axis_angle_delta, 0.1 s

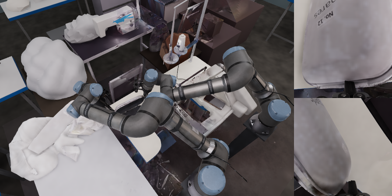R 684 174 175, 29 -4 -96, 77 -58 26, 0. L 709 438 166, -38 -39 -84, -92 6 39, 3. Camera 66 626 1201, 46 -35 -81, -62 -79 -1

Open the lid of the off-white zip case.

right position: 0.5 0.0 0.1; rotation: 0.15 -0.99 0.01 0.6
left position: 0.4 -0.2 0.0; rotation: 0.07 1.00 0.00 1.8; gripper: 0.2
